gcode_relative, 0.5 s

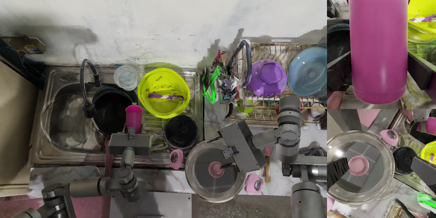R 350 -274 396, -13 51 -85, 88 46 14, 96. L 477 60 227, 71 1 -70, -1 -100 -2, 66. Camera 253 -77 1362, 26 1 -96, 2 -100 0

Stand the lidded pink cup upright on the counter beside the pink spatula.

T1 G91 G1 X4.9 Y4.8 Z6.1 A1.0 B1.1 C-2.5 S95.9
T2 G91 G1 X-24.7 Y-67.4 Z70.1 A-0.5 B-26.3 C-3.7 S24.7
